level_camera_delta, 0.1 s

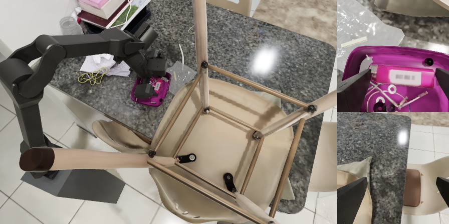R 473 371 167, 26 65 71, 94 0 -34, 86. L -40 598 426, 45 89 -1, -16 7 -98, 77. Camera 648, 0 89 46, 100 0 0

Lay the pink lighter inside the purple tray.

R500500500500500500500 L500505501500500500493
